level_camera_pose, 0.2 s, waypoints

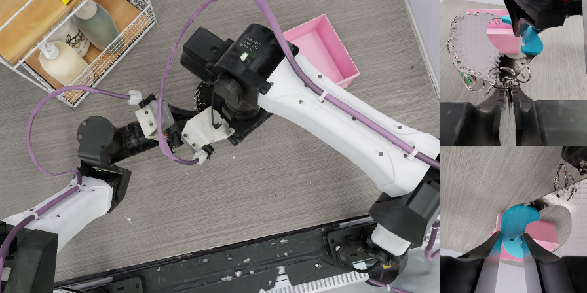R 62 601 184, 1 100 -3, -66 3 75, 28. L -38 621 171, 92 3 38, 38 -5 -92, 7. Camera 764, 0 98 18, 100 0 0
R516650296501600497434503575028 L490655293592503538538495408007

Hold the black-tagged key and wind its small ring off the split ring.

R514649292488599493437498578000 L488652289591510540541486410000
